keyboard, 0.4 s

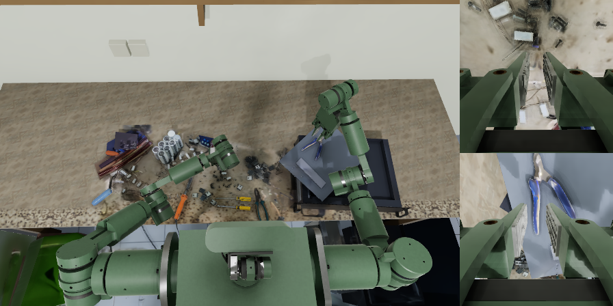R 403 1066 544, 0 100 0, 54 0 -84, 22. L -20 1242 465, 0 100 9, -100 0 0, 16. Camera 1283, 2 92 40, 100 -2 0

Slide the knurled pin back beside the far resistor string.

R> z2 L> d1 f20 w3 e1 x4
